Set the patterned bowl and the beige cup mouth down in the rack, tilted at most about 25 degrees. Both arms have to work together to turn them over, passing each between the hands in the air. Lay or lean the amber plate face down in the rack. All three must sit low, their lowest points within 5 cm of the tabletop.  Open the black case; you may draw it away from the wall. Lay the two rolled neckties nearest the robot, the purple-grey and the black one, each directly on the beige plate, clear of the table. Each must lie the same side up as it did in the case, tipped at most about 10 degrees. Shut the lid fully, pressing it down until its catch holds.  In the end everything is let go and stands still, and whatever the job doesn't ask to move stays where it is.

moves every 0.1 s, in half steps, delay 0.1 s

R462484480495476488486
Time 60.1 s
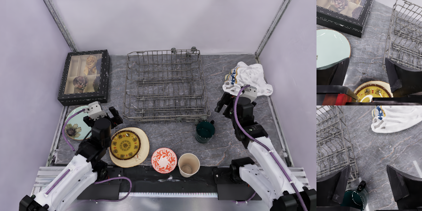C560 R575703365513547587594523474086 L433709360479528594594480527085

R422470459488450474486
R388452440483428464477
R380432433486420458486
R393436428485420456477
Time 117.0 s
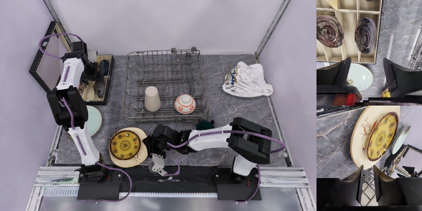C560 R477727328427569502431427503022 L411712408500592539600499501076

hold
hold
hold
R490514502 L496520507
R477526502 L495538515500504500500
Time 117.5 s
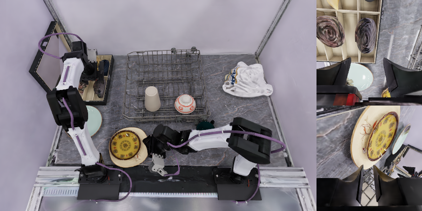C560 R477727328427569502431427503022 L411711408500592540600499501076

R466538502 L494556519500506500494
R458538503 L492568528500508500494
R449522501 L494576532500508500491
R452522501 L495584536500508500495
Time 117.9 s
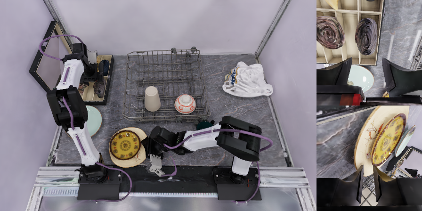C560 R473733329428570503430428503022 L410715409500592540600500500070

R462518499 L500586534498508499493
R467518498 L500580534498506499500
R481514497 L501570533
R488510495 L501564530
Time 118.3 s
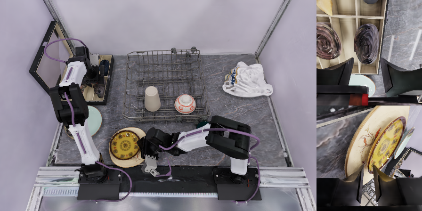C560 R468736330427568503432427502022 L410723412501592540600499499063

R495510493 L502552523
R497510492 L501542517
R495510493 L502536513
R497510492 L503534508
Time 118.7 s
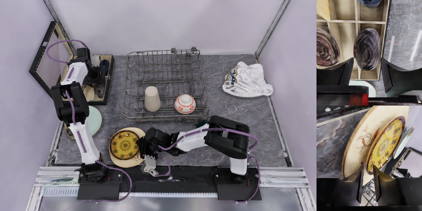C560 R467736330426568504432426502022 L410726414501591540600499499063

R498508493 L503534508
R501510493 L505534507
R502508494 L503532505
R505508494 L503522503
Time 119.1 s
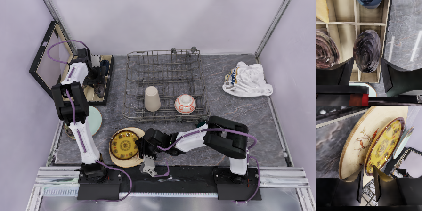C560 R466736330426567504433426502022 L410727415501591541600499499063

R507508495 L504512501
R507508495 L506504500
R507508495 L504500498
R507508495 L504500498
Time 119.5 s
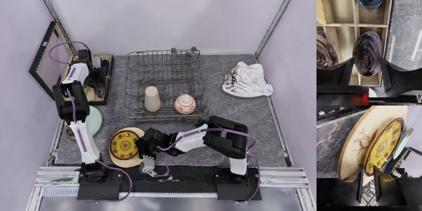C560 R466736330426568504432426502022 L409730415501592540600500497063

R507508495 L504500498
R507508495 L504500498
R507508495
R507508495
R505508497498500496478 L501500498500500500460
R505508497498500496478 L501500498500500500460
R501502498498500499487 L500500497500500500460
R504504501498500499495 L500500497500500500460
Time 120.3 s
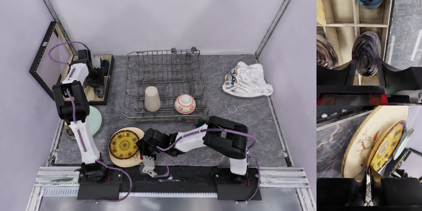C560 R466736329427568503432427502006 L409730415502592540600499497046

R504504501498500499495 L500498497500500500460
R504504501498500499495 L500498497500500500460
R504504501
R504504501
R504482495
R504458493 L500496497
R508432488 L500496497
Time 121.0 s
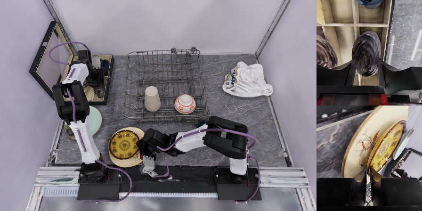C560 R466736329427568503432427502006 L409731415502592540600499497046

R507408485 L498496499
R514378481 L498496499
R511344478505500510496 L501496498
R514312493499512523496 L501496498
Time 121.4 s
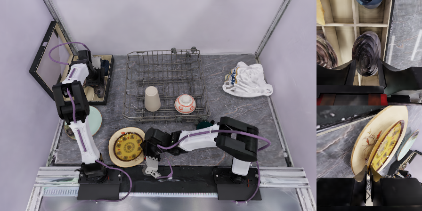C560 R473731325435576499424435506005 L409731415502592540600499497047

R512288510494526534496 L501496498
R516304540483544544496 L498496499
R523328559474558546496 L498496499
R527354576467568548496 L498496499
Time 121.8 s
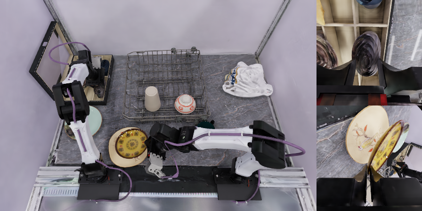C560 R480712323432573500428433519005 L409731415502592540600499497047

R526362583464574551496 L501496498
R521356582464574554496
R520348581466574558496
R520342584467574559496 L498496499
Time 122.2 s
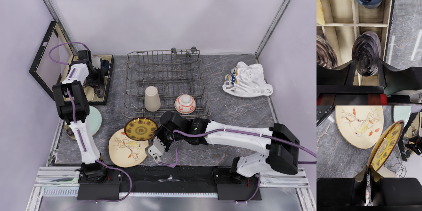C560 R489704332428569510447437557005 L409731415502592540600499497047

R523342586469576560496
R526342586470576559496
R529344586472576557496
R515364568487556549496
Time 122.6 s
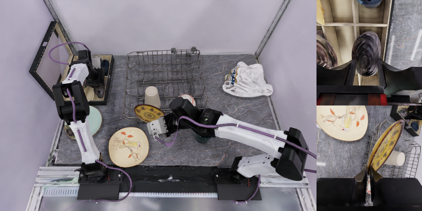C560 R496694341426563522482449584005 L409731415502592540600499497047

R499386550500536540496
R488404532512520532496
R482410530519510530496
R480404533525508529496
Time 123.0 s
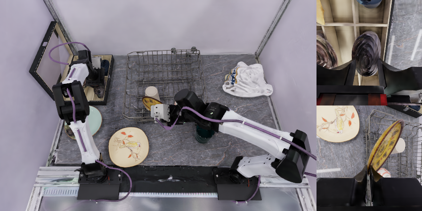C560 R500690345428563528501460592005 L409731415502592540600499497047

R477402536528506529496
R477404533528504529496
R477418530525504527496
R479442524519502521496
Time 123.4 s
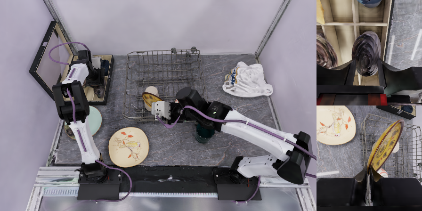C560 R499684346425558532505456590005 L409731415502592539600499497047

R480466520514500515496
R483482514511500509496
R487488509508500507496
R492496506
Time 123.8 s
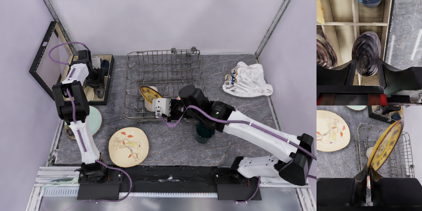C560 R497678348421550536509452587005 L409731415502592539600499497047

R496504505
R499510502
R500512497
R501514496
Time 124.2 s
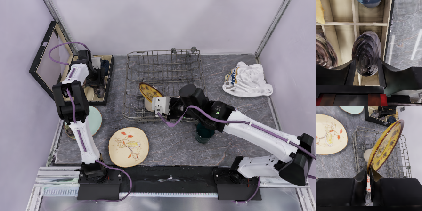C560 R496676349420547538511450586005 L409731415502592539600499497047

R503514497
R503514500
R501514498
R503514497
R503512497
R504510498
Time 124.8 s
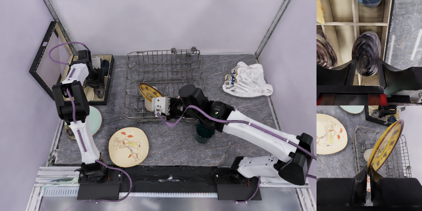C560 R496677349420548537510450586005 L409731415502592539600499497047

R503508497
R503506497
R503504497
R503504500
R501504498
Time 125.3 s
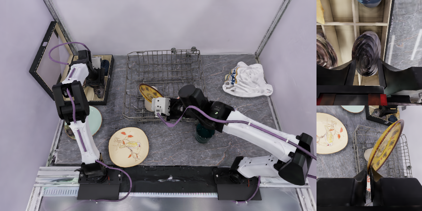C560 R496677349421548537510450586005 L409731415502592539600499497047

hold
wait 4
R512494526486516517496 L502476501
R521488552473530532496 L500454503
R528482575461544545496 L500424497
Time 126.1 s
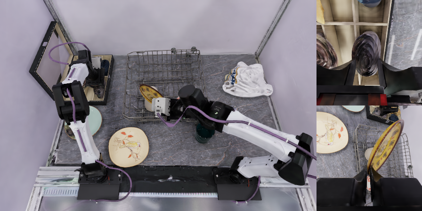C560 R498679350422549538513452587005 L409730414502592539600499497047

R523468583456552557496 L500402494
R511460579455550567496 L503390476
R505460576454548569496 L507386458
R508462579453550570496 L522414416500504500490
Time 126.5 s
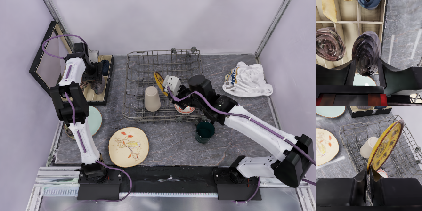C560 R505678363425542552545475586005 L409717413502592540600499497047

R510458580454550571496 L536442383500506500490
R507456580456550573496 L548480353497508500490
R507450583457552574496 L554506346497512500490
R503450588461552575496 L555518360500512500490
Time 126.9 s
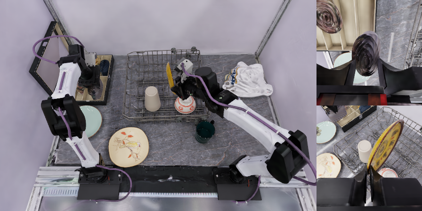C560 R509678376431537563570510571005 L414706394503592539600499496047

R503446595463554576496 L552524370503512500490
R497440601470554577496 L549522376504512501490
R495434604476554580496 L551522374504512501490
R489438604480554581496 L552522373504512501490
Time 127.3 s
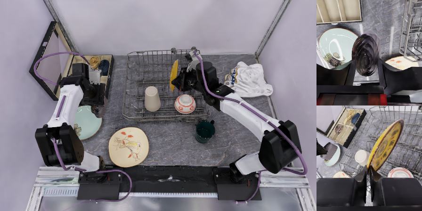C560 R511681387439535572578544544005 L423706369505592538599499489047

R485444606483554581496 L550524369502510501490
R481446611487554582496 L553532369
R478448614490554584496 L556540371493502502490
R478446614493554584496 L560552388490496502490
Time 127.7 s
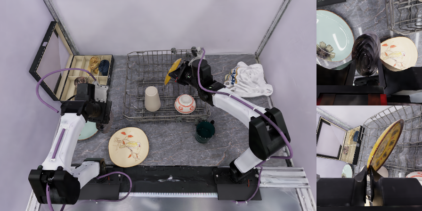C560 R509683398448531580571568519005 L431706351510589544598499480047

R478446614495556585496 L558560405486492504490
R478446614495556585496 L557566425488486505490
R477448612495556585496 L555568439489480506490
R476462601499548578496 L531572464492476509490
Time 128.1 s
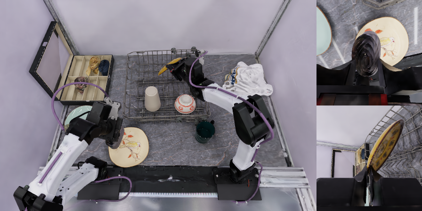C560 R508688414463527589548587494005 L443710334516589542596497472046

R475476590501542569496 L512572486496474507490
R481492576503534558496 L495554509502474507490
R485498569505528546496 L493534520506480505490
R488480548508520536496 L497518524507486504490
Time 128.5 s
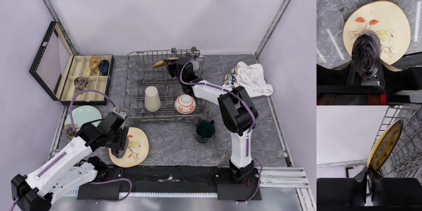C560 R505694427476525594521596479005 L448720326512592537597497475047

R489456531513512527496 L497514521506490505490
R490438518516508522496 L496516517503492505490
R488428514517504517496 L495516515502492507490
R488434511517504514496 L494514513503492505490
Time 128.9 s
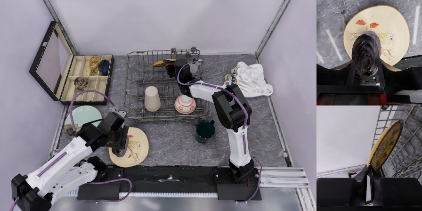C560 R505699432481526595510596476005 L448720327512591539598497479047

R488438511515502513496 L498510509500496506490
R488446508514502512496 L498506506
R492464503509500508496
R494482500
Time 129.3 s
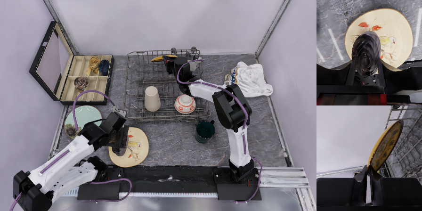C560 R504693433481519596505598481005 L448722329508591540598499481047

hold
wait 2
R501530498 L500516497
R501556498 L497532497
R501572498 L497538497
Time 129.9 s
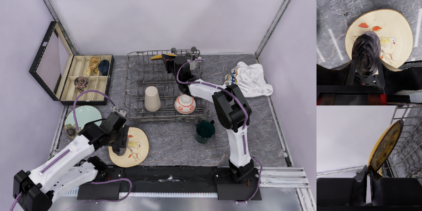C560 R503691434480517597503599483005 L448723329508591540598500481047

R501596496 L500534500
R502610494492500493496 L506524505
R502604494492500493496 L508522507
R502584494494500495496 L505516504
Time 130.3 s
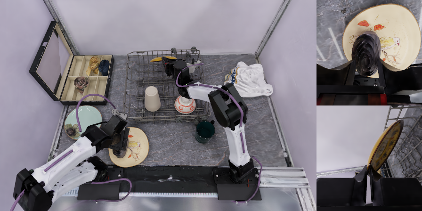C560 R503698434480516597502599484005 L447728328507592539598500482047

R504570493 L503510503
R504564490 L502506501
R504566490495498496496 L500506500
R504564490494498495496 L500506497
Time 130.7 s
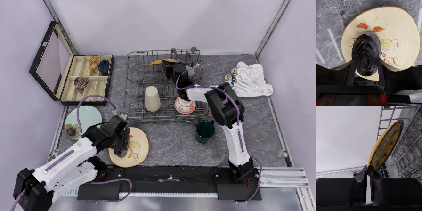C560 R503703435481515597502599485005 L448729329508591541598499482047

R504558490494498495496 L498506496
R504552490492498493496 L498506496
R505544488494498495496 L498504496
R505546488492498493514 L498504496
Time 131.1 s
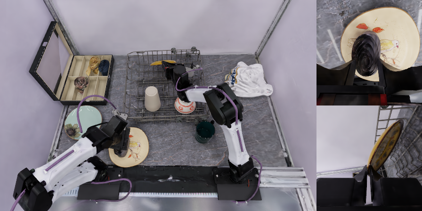C560 R503705435481514597501599486005 L448729329509591541598499482047

R505548488492498493512 L498502496
R504544490491498495511 L498502496
R501538493492498493500 L498502496
R500530494494498495500 L498502496
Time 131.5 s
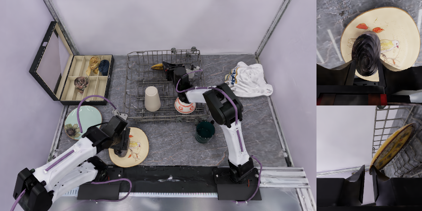C560 R503707434481515597501599485016 L448729329509591541598499482047

R500520497495500496500 L498502496
R501520490497500497506 L498502496
R502520483497500497506 L498502496
R503524479498500499510 L498502496
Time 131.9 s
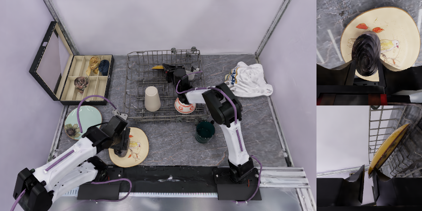C560 R504710433481517597503599483017 L448729329509591541598499481047

R501520477500500500507 L497502497
R503502469504500501505 L497502497
R507490461
R509474453506502502500
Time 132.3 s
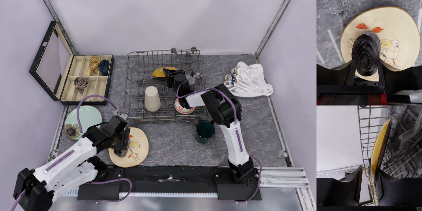C560 R504718428480522596505598479028 L448730329509591541598499481047

R511448454509502505500
R511398454510502504500
R514350456513504506500
R523326449521496494500
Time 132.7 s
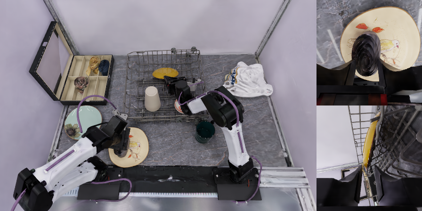C560 R505719419479524595507597477028 L448730329509591540598499481047

R534334434523488480500
R545386420523478459500
R549434413521468442500
R551464414523462430500
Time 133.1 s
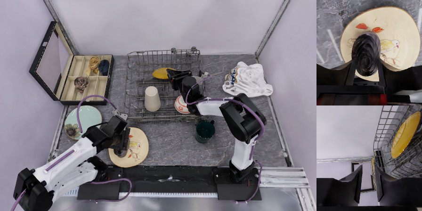C560 R509696411476513596511599489028 L448730329509591540598499481047

R552472415526458427500
R552466415529456427500
R548462412530454426500
R546464407530452426500
